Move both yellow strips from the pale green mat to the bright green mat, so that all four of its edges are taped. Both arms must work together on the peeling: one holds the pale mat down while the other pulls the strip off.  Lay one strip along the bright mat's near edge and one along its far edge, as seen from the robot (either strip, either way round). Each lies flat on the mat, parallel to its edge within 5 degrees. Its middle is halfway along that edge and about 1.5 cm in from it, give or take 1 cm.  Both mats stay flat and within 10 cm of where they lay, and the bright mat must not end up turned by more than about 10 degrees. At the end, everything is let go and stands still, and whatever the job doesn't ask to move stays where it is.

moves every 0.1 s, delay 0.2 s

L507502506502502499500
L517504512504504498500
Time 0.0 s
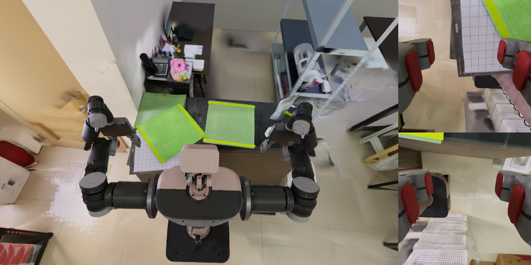C560 R612777383500600502600500497105e632724358 L402774389503600503600497501105e378722364

L529507522507508497500e498502499
L539511530509511496500e500506499
L546513535511512495492
L550514538513513495492
L553515538513514494500
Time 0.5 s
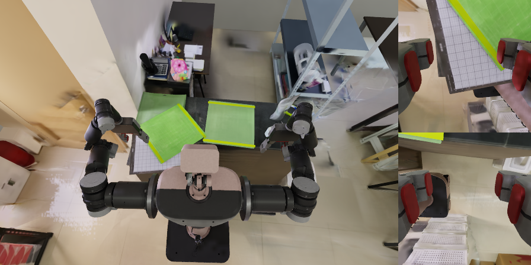C560 R612777383500600502600500497106e632724358 L415777400509598515599493487100e379724364

L553515538512514494500
L553514540512513495494
L553515539512514495495
L554515538513514494500
L552515539513513494500
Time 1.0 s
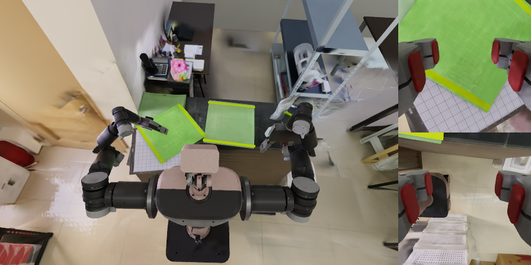C560 R612777383500600502600500497106e632724358 L444784422526590534591489460091e385735363

L550515539512513495495
L552515538512514494493
L547513533511512495500
L540514529510510496500
L533513524508509496500
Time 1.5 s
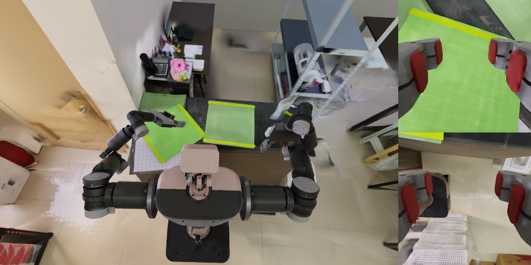C560 R612777383500600502600500497106e632724358 L473791444546577545576492436082e391744360

L527511520506507497500
L525513518506506498495
L526514519506506497500
L527513518506506497500
L525513518506506497500
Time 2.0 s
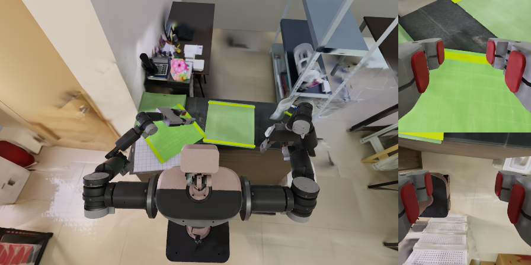C560 R612777383500600502600500497106e632724358 L489799456557567547565498424076e397746360

L521510515505505498500
L517508512504504499500
L510503506502503499500
L503500501
L502499500
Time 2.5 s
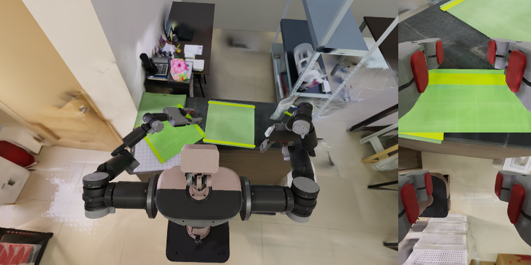C560 R612777383500600502600500497106e632724358 L500806463564561546558502418078e405744362

L502499499
L502499499
L502500500
hold
hold
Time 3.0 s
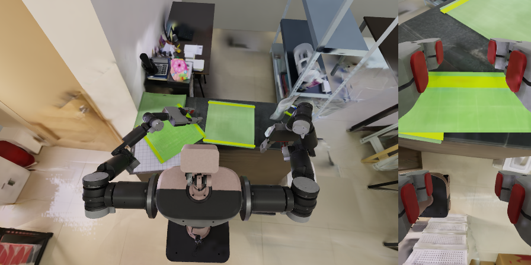C560 R612777383500600502600500497106e632724358 L500805463565561546557501418078e405743362

hold
hold
hold
hold
hold
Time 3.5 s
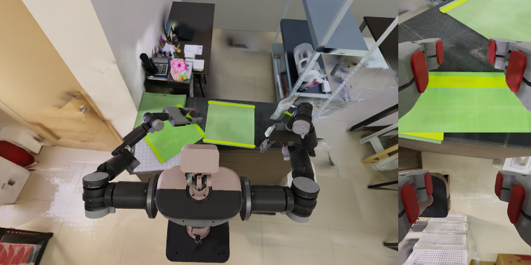C560 R612777383500600502600500497106e632724358 L500806463565561546557501418076e405743362

hold
hold
hold
hold
hold
